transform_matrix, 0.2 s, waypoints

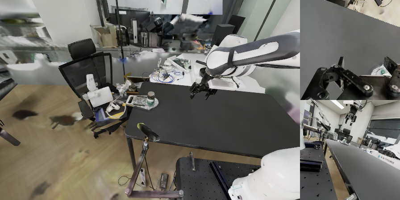R 384 226 286, 0 18 -98, -23 96 17, 83. Camera -187 459 757, 74 7 -66, 10 -99 1
matrix: -0.974 -0.227 0.003 0.384 -0.223 0.958 0.180 0.226 -0.043 0.175 -0.984 0.286; gripper: 0.083

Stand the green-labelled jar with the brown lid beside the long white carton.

matrix: -0.943 -0.328 0.047 0.438 -0.315 0.932 0.181 0.299 -0.103 0.156 -0.982 0.271
